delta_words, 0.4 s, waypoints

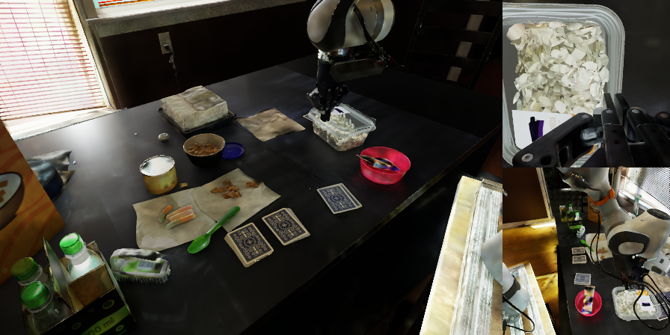R 203 397 760, 1 100 0, -91 1 -41, 7. Camera 486, -2 60 80, 100 3 0

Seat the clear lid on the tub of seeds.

R left 2 down 1 tipleft 1 close 7
